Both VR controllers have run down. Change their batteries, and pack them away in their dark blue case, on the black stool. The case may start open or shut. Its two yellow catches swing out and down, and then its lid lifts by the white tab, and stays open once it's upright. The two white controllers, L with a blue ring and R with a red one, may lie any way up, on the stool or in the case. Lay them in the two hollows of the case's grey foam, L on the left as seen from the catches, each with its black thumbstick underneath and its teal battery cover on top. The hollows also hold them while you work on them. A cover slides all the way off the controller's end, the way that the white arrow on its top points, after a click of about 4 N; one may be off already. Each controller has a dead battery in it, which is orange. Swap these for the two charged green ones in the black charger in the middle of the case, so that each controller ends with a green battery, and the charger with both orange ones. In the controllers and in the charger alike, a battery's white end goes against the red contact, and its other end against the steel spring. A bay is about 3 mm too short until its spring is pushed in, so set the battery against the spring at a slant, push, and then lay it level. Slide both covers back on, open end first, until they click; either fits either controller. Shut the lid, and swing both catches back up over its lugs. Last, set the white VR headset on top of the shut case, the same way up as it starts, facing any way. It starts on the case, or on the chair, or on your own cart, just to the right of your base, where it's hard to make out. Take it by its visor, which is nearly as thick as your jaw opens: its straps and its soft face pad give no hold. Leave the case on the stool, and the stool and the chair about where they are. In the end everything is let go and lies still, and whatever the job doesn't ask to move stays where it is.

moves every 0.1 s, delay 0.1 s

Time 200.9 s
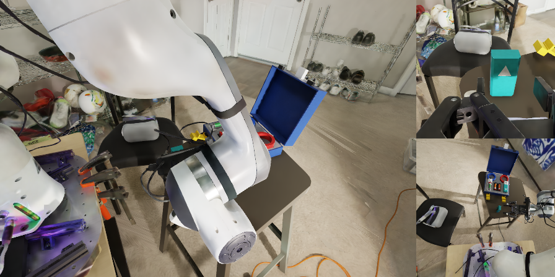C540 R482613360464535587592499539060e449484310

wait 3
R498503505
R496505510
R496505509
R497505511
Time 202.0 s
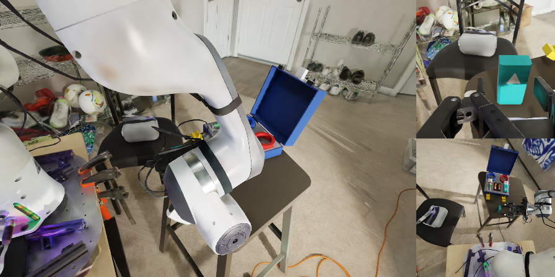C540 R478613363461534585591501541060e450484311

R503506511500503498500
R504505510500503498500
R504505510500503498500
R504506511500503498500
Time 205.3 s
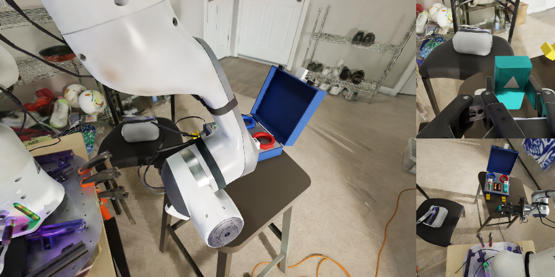C540 R479616367464535586592499539036e450484312

R501499500500499501464
R501499500500499500464
R500500500500500500464
R500500499
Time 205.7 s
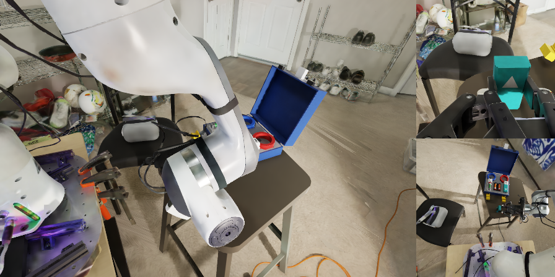C540 R479615367464535587592499539036e449484313

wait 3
R499490501499499500490
R499479502499498499490
R502474508495491489490
R504472513490485480490
R504474518486479472490
R504478521483476467490
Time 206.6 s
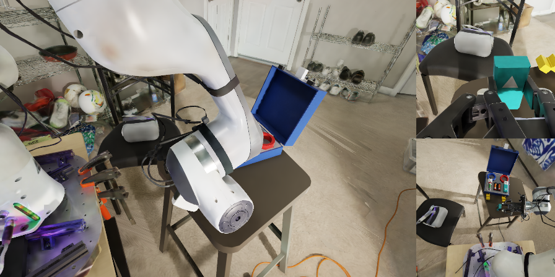C540 R482609370460542582587489548036e445479316

R501482522482475465490
R500485520483475464490
R500488516484475463490
R501490514484475463490
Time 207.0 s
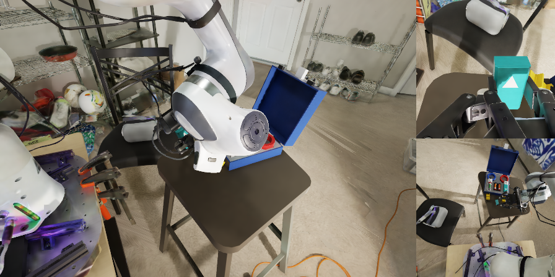C540 R485604379459566563565472571036e435469326

R502492512484475463490
R503493513485475464490
R504495513485475464490
R506496513485474464490
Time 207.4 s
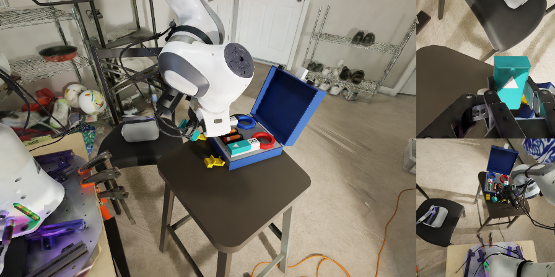C540 R488602385472586543534467588036e424464333

R507497513485474464490
R508498514486474464490
R509499515486474464490
R510499515487474464490
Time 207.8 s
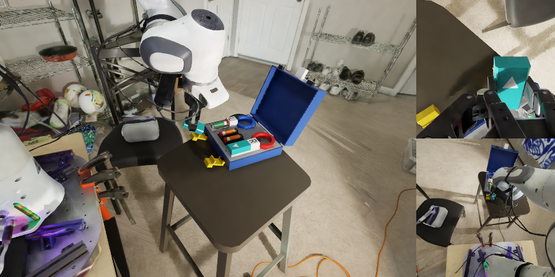C540 R491603392495597525499475597036e418462338

R510499516487475465490
R510497514489479470490
R506497513492483476490
R505501513495487480490
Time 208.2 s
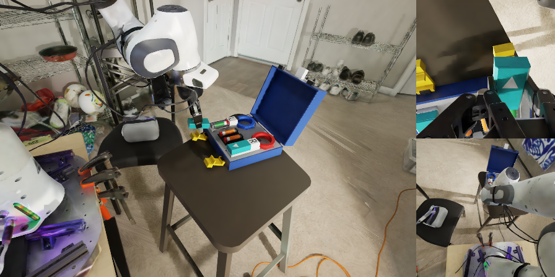C540 R495604395520597512470494595036e417462341

R504506514497489483490
R501513512500493489490
R499518511502496494490
R500516511503498497490
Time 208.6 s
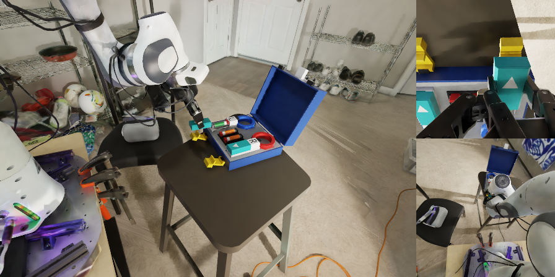C540 R495607396532594510462503592036e418463345

R502514511503498498490
R502510511504498499490
R502508511504499499490
R501504510504499499490e502505512
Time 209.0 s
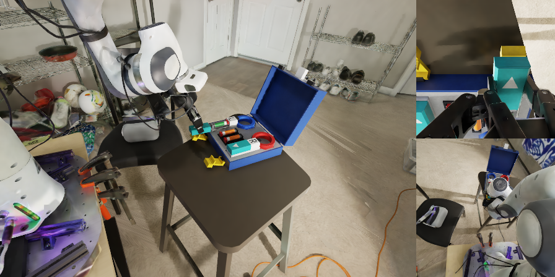C540 R496612396532594510462503592036e421466350

R501500510503499498490
R500498511503498498490
R500496511503498499490
R500496510504499499490
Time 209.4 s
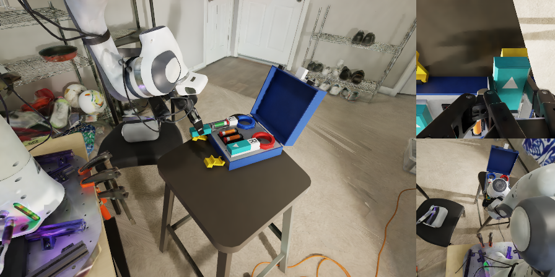C540 R496613397532594509462504592036e421466352

R500496509504499499490
R500497507503498499490
R499499504
hold
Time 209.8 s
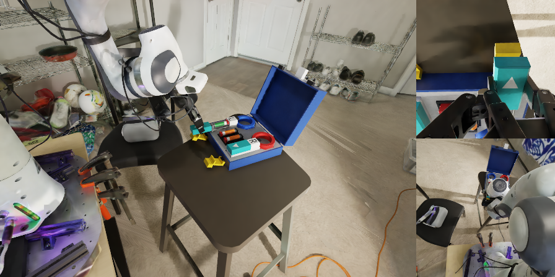C540 R496612399533594513461501592036e421467352

hold
R498500499
R498500498
R498499499
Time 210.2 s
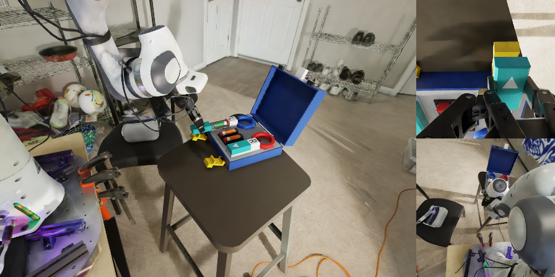C540 R496612399533593513461501592036e421467353

R498499499
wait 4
R502498501
R505498501
R507498502
R509498503
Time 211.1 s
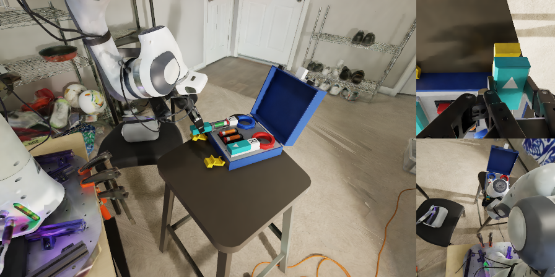C540 R496612399533593513461501592036e421467353

R510499503
R510501504
R509503503
R508505503
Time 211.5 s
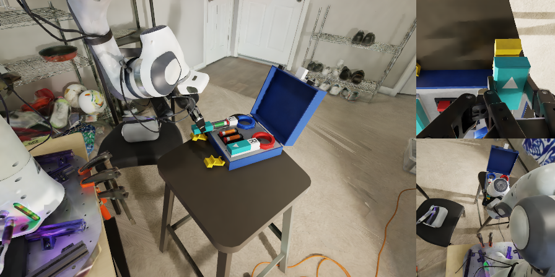C540 R498611399533593514461500592036e422467352

R507506503
R507506503
R507505503
R507505503
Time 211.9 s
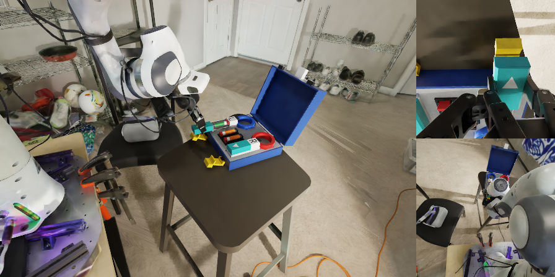C540 R498612399533593514461501592036e422467352

R507504503
R506504503
R506504503
R504504502
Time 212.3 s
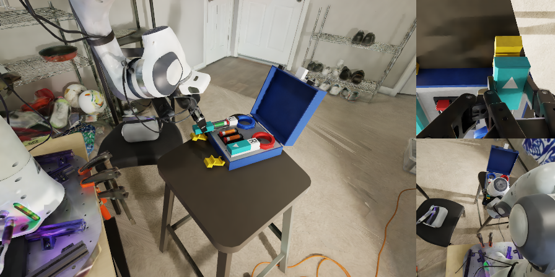C540 R499612400533593514461500592036e423468353

R502502500
R500502499
R499502498
R498502498
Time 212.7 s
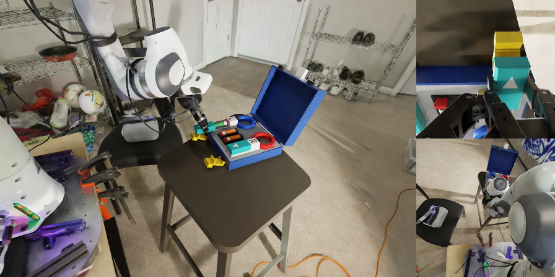C540 R500613400533593514461501592036e423468353

R498502498
R498502498
R498502498
R500502499
R502503500
R505503501
R507503502
R510502503
R513502504
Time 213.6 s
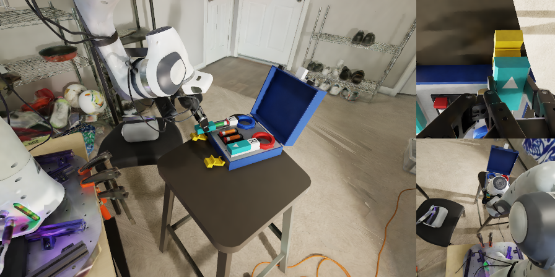C540 R501613401533593513461501592036e424468353

R515501505
R516501506
R519501507
R521501508
